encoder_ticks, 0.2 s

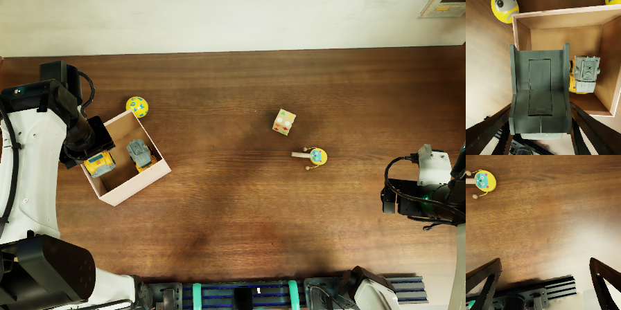R joints -29 62 62 -73 0 -20, 193 -353 196, 26 -14 -96, -15 -98 10, 95. L joints 10 98 92 -79 -9 -20, 319 336 189, 5 18 -98, 53 -84 -12, 56. Camera 71 25 792, 36 -1 -93, -3 -100 0
1718,2759,2755,1219,2043,1817,95,2159,3158,3095,1153,1944,1817,56

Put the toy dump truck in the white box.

1718,2759,2755,1219,2043,1817,95,2162,3156,3077,1166,1945,1820,15
